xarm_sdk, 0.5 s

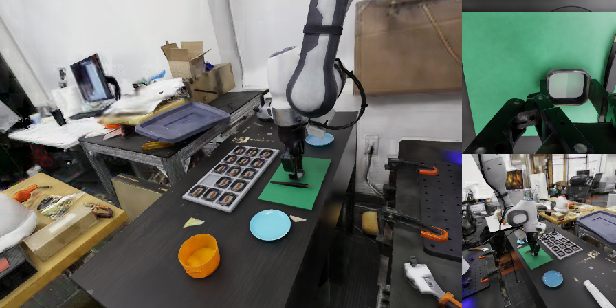R 444 -50 22, -1 0 -100, 0 100 0, 48. Camera 225 530 450, 54 -70 -47, -84 -50 -22
arm.set_servo_cartesian([443.6, -50.0, 22.0, 179.8, -0.5, 180.0])
arm.set_gripper_position(462)

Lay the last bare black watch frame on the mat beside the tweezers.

arm.set_servo_cartesian([445.3, -50.5, 24.5, 179.9, -0.5, 180.0])
arm.set_gripper_position(81)
